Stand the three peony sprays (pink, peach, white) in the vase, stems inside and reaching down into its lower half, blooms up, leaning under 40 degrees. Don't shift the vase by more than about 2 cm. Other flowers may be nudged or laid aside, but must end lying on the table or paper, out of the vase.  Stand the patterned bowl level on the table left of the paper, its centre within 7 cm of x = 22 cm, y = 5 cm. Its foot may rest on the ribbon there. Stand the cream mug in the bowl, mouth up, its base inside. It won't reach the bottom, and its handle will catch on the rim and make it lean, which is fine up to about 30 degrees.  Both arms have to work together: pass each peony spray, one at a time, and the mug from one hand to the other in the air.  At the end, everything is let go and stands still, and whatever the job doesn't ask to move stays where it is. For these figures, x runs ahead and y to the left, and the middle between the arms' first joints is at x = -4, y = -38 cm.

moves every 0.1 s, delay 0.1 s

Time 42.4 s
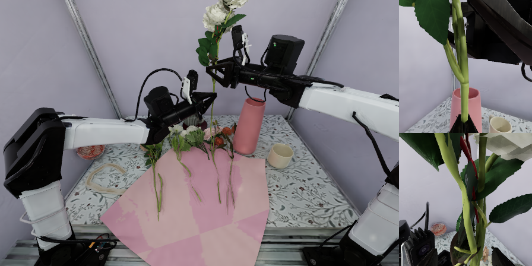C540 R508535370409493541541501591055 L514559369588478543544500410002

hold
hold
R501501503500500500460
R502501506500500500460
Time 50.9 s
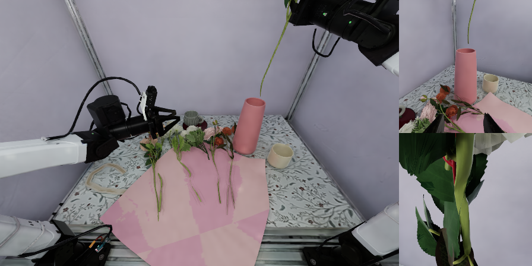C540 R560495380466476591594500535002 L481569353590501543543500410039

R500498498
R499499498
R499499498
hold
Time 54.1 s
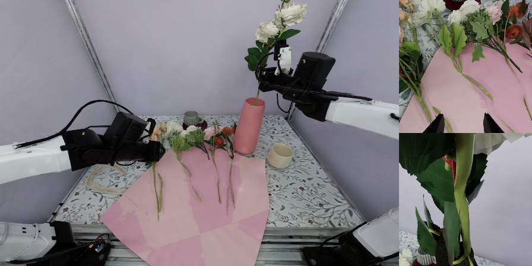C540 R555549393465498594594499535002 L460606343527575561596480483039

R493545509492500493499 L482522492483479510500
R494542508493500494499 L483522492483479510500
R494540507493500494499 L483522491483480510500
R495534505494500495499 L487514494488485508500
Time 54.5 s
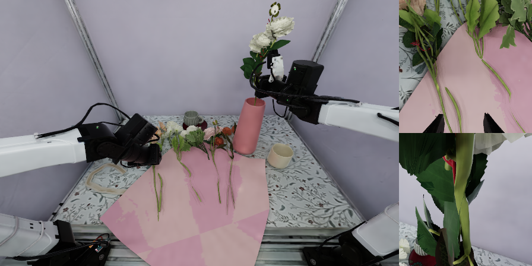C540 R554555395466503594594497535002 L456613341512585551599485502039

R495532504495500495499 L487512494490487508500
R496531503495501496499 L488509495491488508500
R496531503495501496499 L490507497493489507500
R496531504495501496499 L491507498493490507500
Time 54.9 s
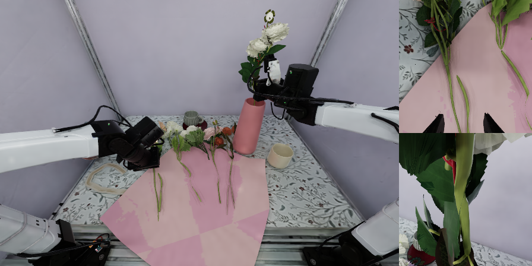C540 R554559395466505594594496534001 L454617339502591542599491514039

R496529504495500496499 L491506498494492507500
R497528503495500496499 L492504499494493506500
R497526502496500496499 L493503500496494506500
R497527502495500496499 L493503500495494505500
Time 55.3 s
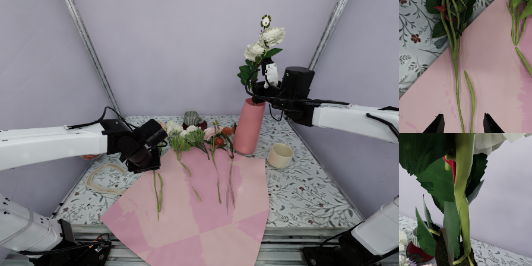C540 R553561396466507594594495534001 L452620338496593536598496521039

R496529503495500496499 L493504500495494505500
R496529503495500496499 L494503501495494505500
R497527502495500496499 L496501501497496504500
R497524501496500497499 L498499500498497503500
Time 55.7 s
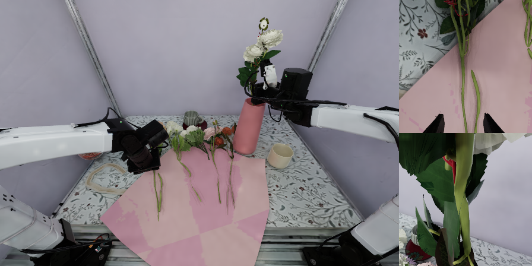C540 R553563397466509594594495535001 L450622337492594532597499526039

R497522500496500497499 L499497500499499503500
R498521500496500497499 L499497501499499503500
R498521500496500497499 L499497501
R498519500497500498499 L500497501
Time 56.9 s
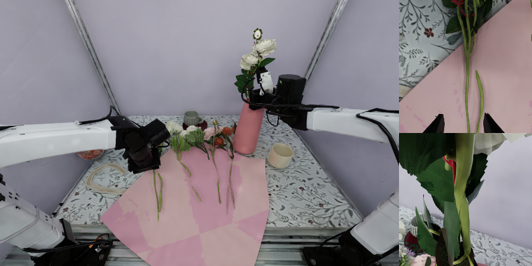C540 R552569397466513593594494535001 L450621338489594531596502528039

R501497499
R501497499
R501497499
R501498499
R501498499
R501498499
R501498499
R500498499
R500498499
R500498499
R501498499
R500498499500500500540 L500511503500501499482
R500498499500500500540 L500521505500502499482
R500498499500500500535 L499531507500503500487
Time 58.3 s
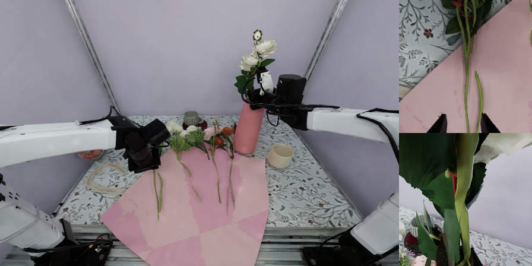C540 R552569397466512593594494535040 L451622339490594533596500527022

R500500500500500500506 L495541505498504501500
L494542505498504501500
R500502501 L495539505499504500500
R503501491 L498534505499504499500
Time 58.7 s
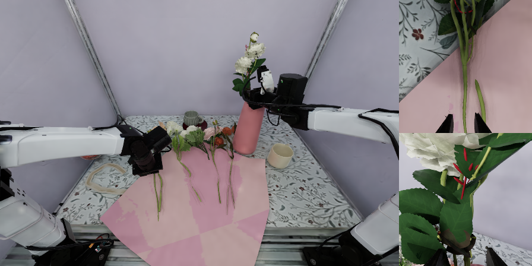C540 R552568396466512593594494535044 L449632341489594532597502526021

R507499481 L499531504499503499500
R511497469 L499528503499503499500
R513491462 L497527500
R512490461501498501500 L496524498
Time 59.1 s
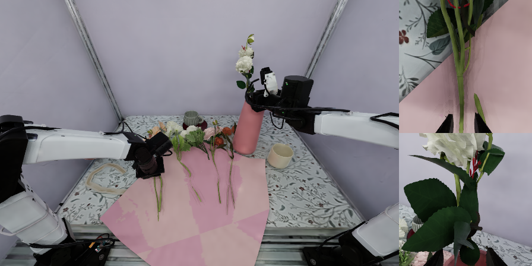C540 R556565387466510594594494535044 L450639343490594533597501525021

R510494463500496501500 L496522498
R506501467499494502500 L496517497
R503504470498491502500 L496513496
R499505473498489503500 L495510494497501500500
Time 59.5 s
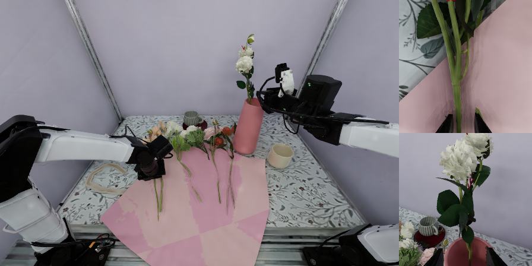C540 R559561377463505593593494537044 L450642344491594534597501524021

R499503475499488504500 L495509493497501501500
R499505484498491503500 L494509492497501501500
R498505486498491503500 L494509492497501501500
R496504489499491504500 L495508493497501501500
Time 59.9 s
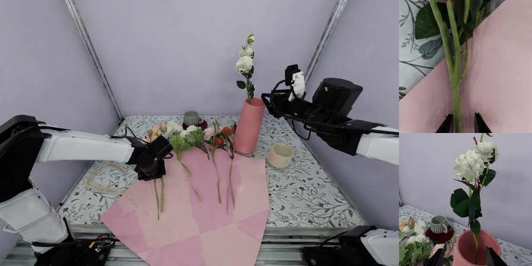C540 R559558370456502590589495545044 L450643343491594534597501524021

R497505490499492504500 L497505495
R498503491499492504500 L499502499
R497501492500493503500 L500501499
R498501492500493503500
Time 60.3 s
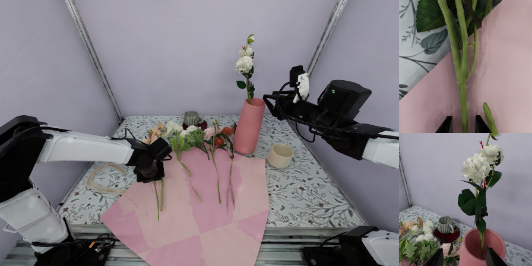C540 R560558367450499587587497550044 L449644342491594532597502524021

R498503494499495503500
R498503495499495503500
R498503495499495503500
R499504496498495502500
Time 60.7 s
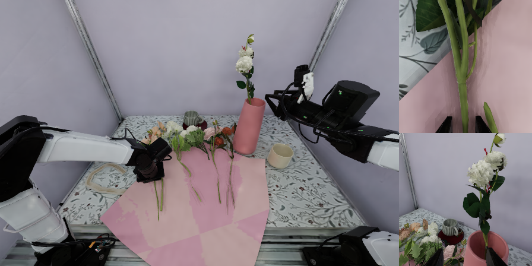C540 R559556364447496585585498553044 L449644342491594532597502523021

R499506498498496502500
R499506500497497501500
R498508502497498501500
R498509503497498501500
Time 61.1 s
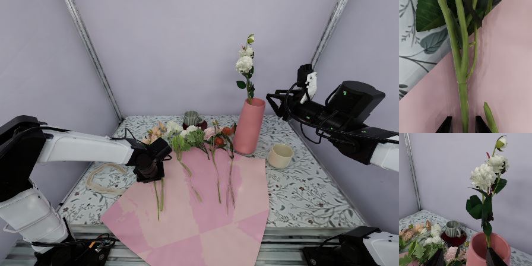C540 R560555363445495583584498555044 L449644342491594532597502523021

R499509503497499501500
R499509503497499501500
R499509503497499500500
R499507503
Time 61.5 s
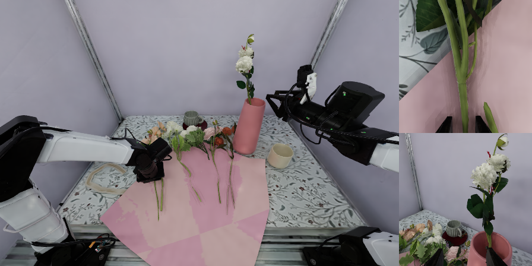C540 R559556363445495583583499555044 L449644342491594532597502523021

R499506503
R499505503
R500503502
hold
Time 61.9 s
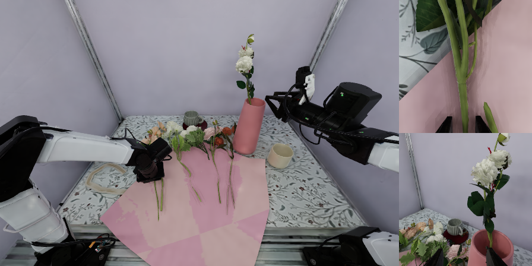C540 R559558363444497583583500556044 L449644342491594532597502523021

hold
hold
hold
L499500500500500500479
L499500500500500500479
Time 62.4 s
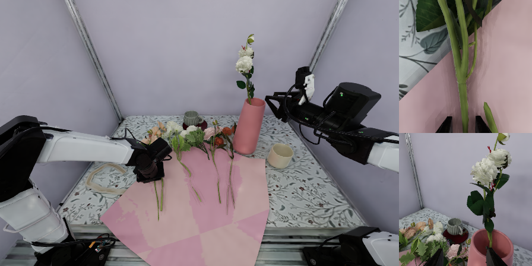C540 R559558363444497583583500556044 L449644342491594532597502523011

L500500500500500500489
hold
hold
hold
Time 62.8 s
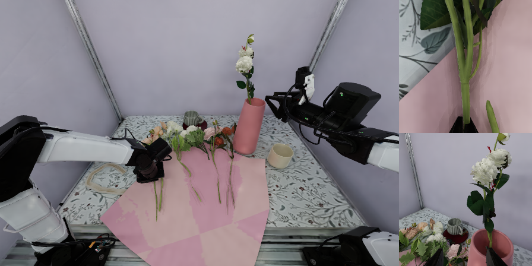C540 R559558363444497583583500556044 L449644342491594532597502524002

hold
hold
hold
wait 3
R500498500500500500513 L500490502504501500499
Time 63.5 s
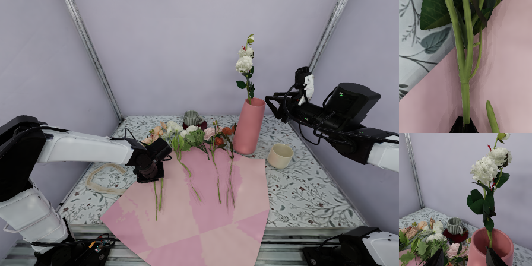C540 R559558363444497583583500556044 L449644342491594532597502524002

R500498500500500500513 L501480505508501501499
R500498500500500500509 L501465508514501501499
R500497500 L501451513519501502499
R500497500 L501449513520501502499
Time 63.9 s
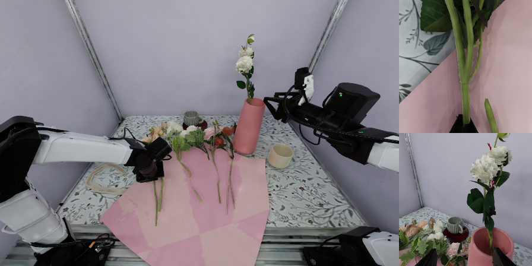C540 R559558363444498583583501556057 L449638343491591540598500522002

R500497500 L502447515522501502499
R500497500 L504447517523501502499
R500497500 L505449517522501501499
R500497500 L511445519524503499499
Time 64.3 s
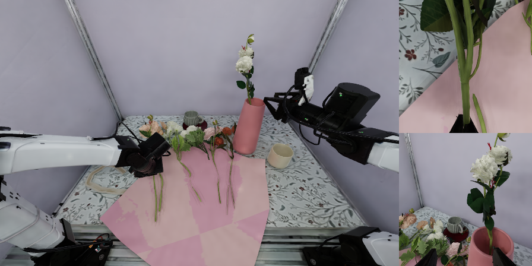C540 R559558363444498583583501556057 L450628345491584553598499519002

R500497500 L517442522526504496499
L519446522524504495499
L525444524525506493499
L529443524526508491499
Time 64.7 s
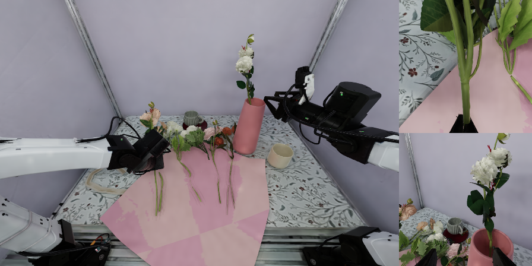C540 R559558363444497583583500556057 L454620347495577564599495513002

L527448522524507491499
L530444522525508490499
L530444522526508489499
L525451518522507491499
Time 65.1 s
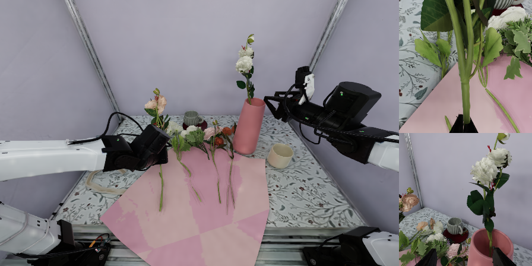C540 R559558363444497583583500556057 L461611352506565576599488502002

L527448518524508490499
L528446517525508489499
L524450515522507490499
L527446515523508489499
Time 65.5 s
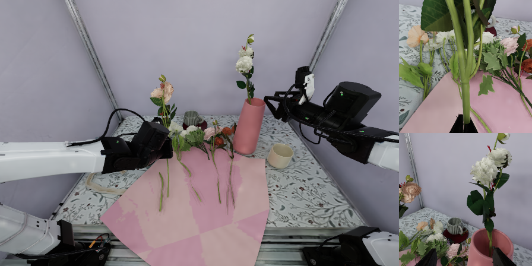C540 R559558363444497583583500556057 L469602356518551584598483489002

L529443515524509488499
L526448513522508488499
R495497498500497501500 L529448512522510488499
R490493497500495501500 L533449512523512488499
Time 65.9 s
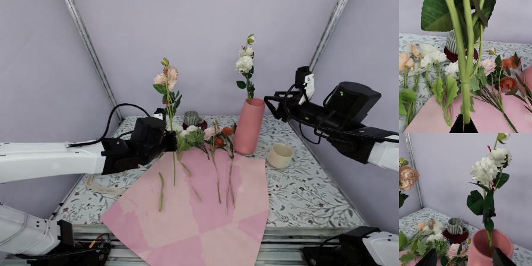C540 R559558363444497583583500556057 L474593360526536589596480480002

R490493497500495501500 L529456509519511490499
R483488496500491501500 L532454509521513490499
R477489495499487501500 L534450509522515489499
R469486494499483501500 L538446510524519489499
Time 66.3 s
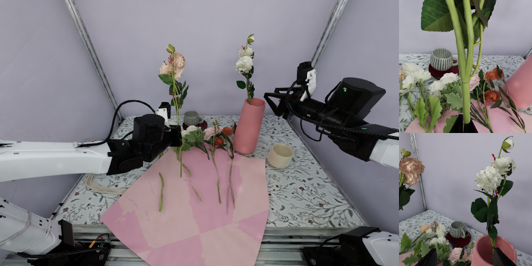C540 R556552363438494578579499562057 L484587363539521590591480465002

R464484492498480501500 L541445509525522490499
R460482489498478500500 L540440509525524490499
R459482488497477500500 L540434508526525489499
R459483488497477500500 L540430506527526488499
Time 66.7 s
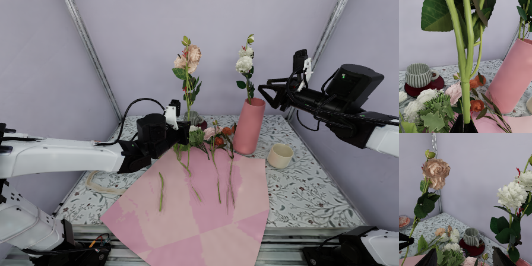C540 R548544361426493567568499574057 L493584366555511583583484447002

R459486488497477500500 L540431503527527489499
R458491491496480500500 L539434501527527490499
R459493494496482500500 L538435500527527490499
R460496498496486500500 L536436498526527490499
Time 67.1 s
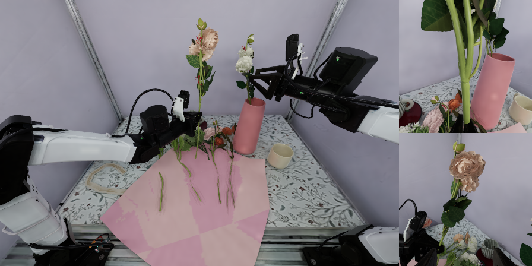C540 R535537360414491550551498586057 L505574369574495567566491426002

R462497501496488500500 L534438497526526491499
R464500504496492499500 L527443495523523492499
R466501506496494499500 L522448493521520492499
R468503508496496499500 L512457491517514493499
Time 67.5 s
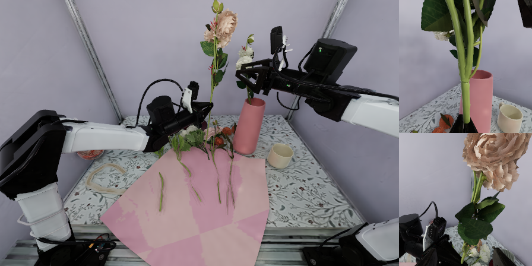C540 R526535361410491543543498590057 L514567371585485551551499414002

R469504509496497499500 L505463492513509493499
R472506511496499499500 L500467493510505494499
R474507512496501499500 L498468495509503493499
R477507512496502499500 L497468497509502493499
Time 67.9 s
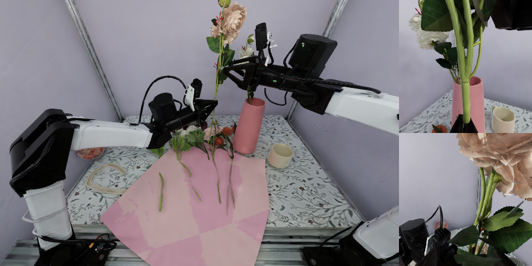C540 R518534363408492539539499592057 L516566369588483545546503411002

R478506512497502499500 L496468498509501493499
R485506509497502499500 L496470498508501494499
R486506508497502499500 L497479499505500495499
R486507507497502499500 L498490499502500498499
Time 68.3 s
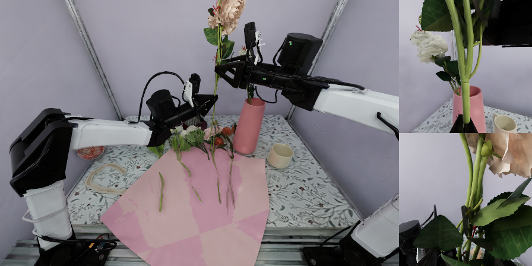C540 R513533365409492540540500592057 L515558369587475542545507411002

R486505506 L499498499
R486507506
R487508506
R488508506
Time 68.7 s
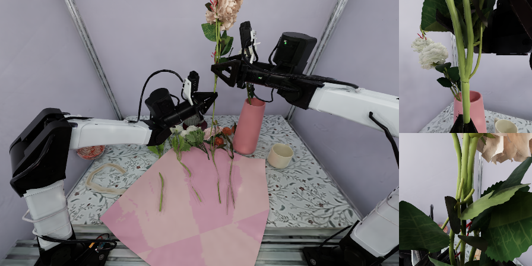C540 R511533367409492540540500592057 L515558369587474542545507411002

R487507506
R487507506
R489507505
R491508504
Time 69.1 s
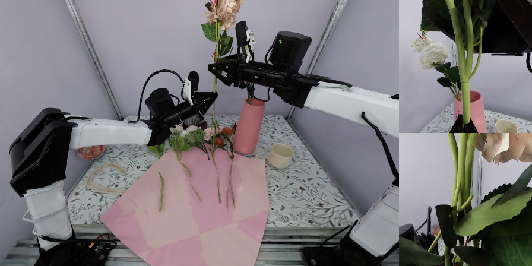C540 R509533368409492540540500592057 L515558369587474542545507411002

R493508502
R494507502
R494507501
R494507501
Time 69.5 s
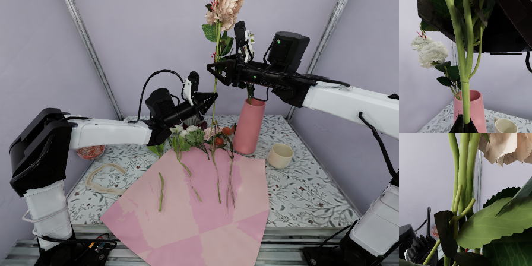C540 R508533368409492540540501591057 L515559369587475542545507411002

R495507501
R497506502
R499503502 L500498499
L500498499
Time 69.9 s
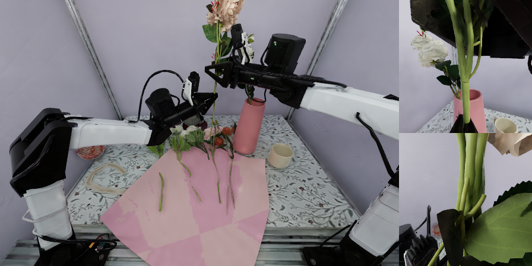C540 R507535368409494541541502591057 L515559369587476542545506411002

L500498499
L500498499
hold
hold
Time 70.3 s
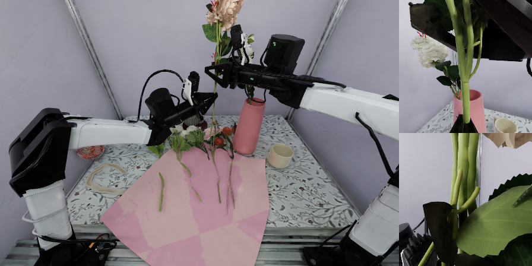C540 R507535368409494541541502591057 L515558369587475542545507411002

hold
hold
hold
R500499499501499500460
R500499499501500500460
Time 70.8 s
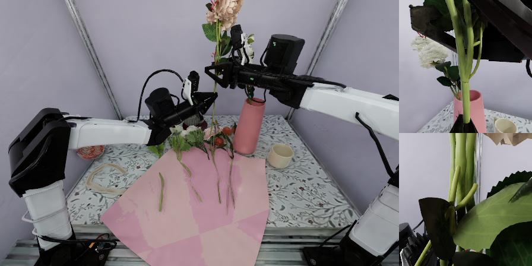C540 R507535368409494541541502591044 L515558369587475542545507411002

R500499499501499500460
R500499499501499500481
R499499497501498500488
R499500497501498500491
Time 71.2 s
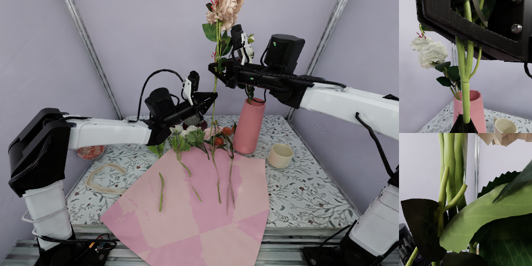C540 R507535369410494543543502590008 L515558369587475542545507411002

R499499497501498500492
R499499497501498500492
R499500497
R499500497
R499500497
R499500497
R499500498
R499500498
R499500498
R499500498
R499500498
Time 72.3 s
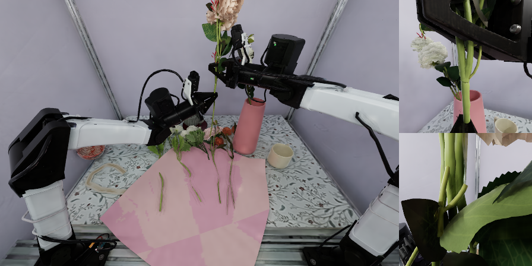C540 R508535369410494542542501591008 L515558369587475542545507411001

hold
hold
hold
L500501501500500500540
L500501500500500499540
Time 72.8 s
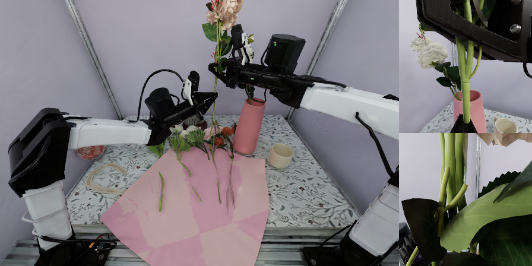C540 R507535368408493539539500592008 L515558369587475542544506411024

L500501500500500500531
R503502507498505500493
R505503511497506500493
R505504511497506500493
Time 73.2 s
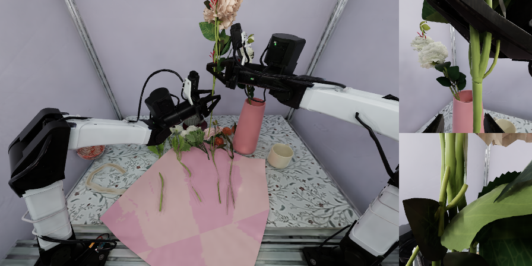C540 R506534366407492536536499593008 L515558369587475542544506411040

R505504510497506500493
R504504508497504500493
R503504505498503499493
R509495500499504500493 L493501497
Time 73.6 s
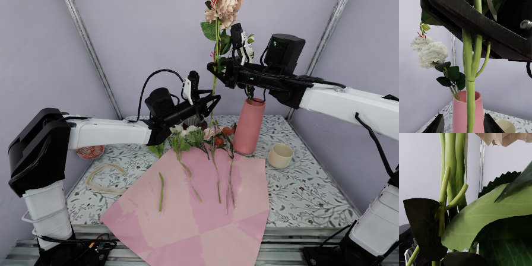C540 R507534368409492540540500592008 L515558369587475542544506411040

R515487496500505500493 L487501494
R525476491501508501493 L482501491
R534462486503510502493 L478498489
R539454483506511503493 L478494489
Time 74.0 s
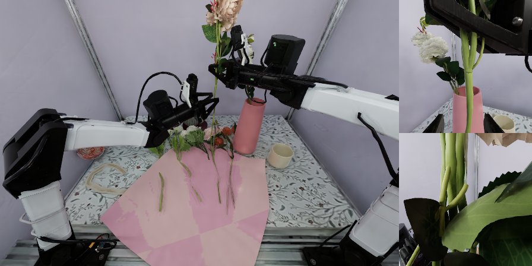C540 R510534368411495546546502589008 L512560368587477543545505411040

R541450483507511503493 L478494488
R540454485506512503493 L478497488501501500500
R536462488504511501493 L479500488
R536461489504512501493 L480502487499501502500
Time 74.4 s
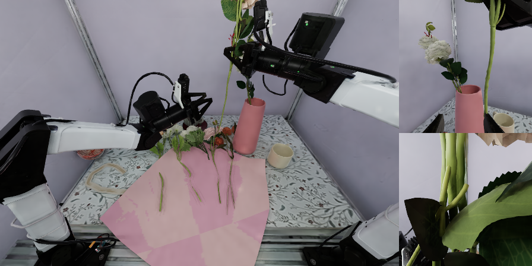C540 R521522364418490556556501583008 L506559364587476544546506412040

R538457487505512501493 L481505486498501502500
R535455486507510502493 L484507487497501503500
R538452484508511502493 L485511487496500504500
R539450484509512502493 L485514488495500505500
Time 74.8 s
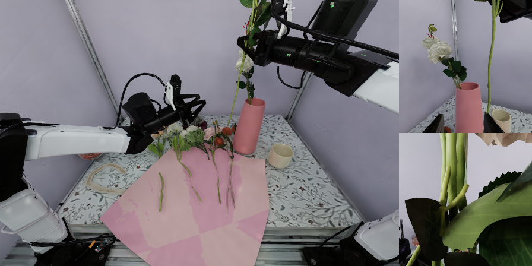C540 R529515363424489564564501577008 L501558361587477544546506412040

R533458487507510501493 L488516490495500506500
R536460491507512501493 L488518490494499506500
R539462496507514501493 L487520490494499507500
R543466504506516501493 L486525489492498508500
